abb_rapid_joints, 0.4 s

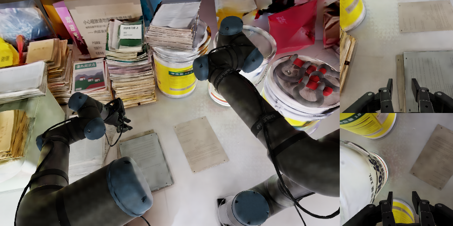R joints -69 -91 -94 -80 83 154, 543 -248 314, 10 -10 -99, -72 68 -14, 40. L joints -63 -79 -132 -63 62 103, 415 201 148, 14 -48 -86, -96 -27 -1, 40. Camera -86 9 1005, 55 -2 -84, -4 -100 -1
T_ROB_R: MoveAbsJ [-68.7,-91.0,-93.8,-80.4,82.6,154.5], vmax, fine, tool0;
T_ROB_R: g_MoveTo 40.4;
T_ROB_L: MoveAbsJ [-62.6,-79.3,-132.4,-63.5,61.8,102.8], vmax, fine, tool0;
T_ROB_L: g_MoveTo 39.6;

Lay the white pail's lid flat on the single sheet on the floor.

T_ROB_R: MoveAbsJ [-73.8,-97.9,-73.6,-92.4,82.7,147.7], vmax, fine, tool0;
T_ROB_R: g_MoveTo 40.1;
T_ROB_L: g_MoveTo 39.7;
